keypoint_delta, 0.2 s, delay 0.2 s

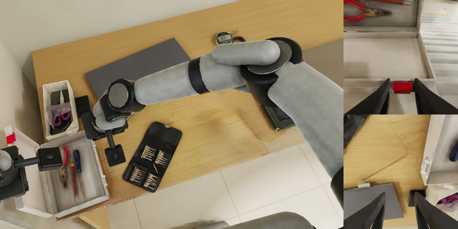R -176 748 352, -15 96 23, -93 -6 -35, 36. L -332 657 170, -10 99 -3, 36 1 -93, 30. Camera 851, 0 88 47, 100 0 0

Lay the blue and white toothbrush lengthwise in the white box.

R652529620494491525486490520 L500500500498500505502500495
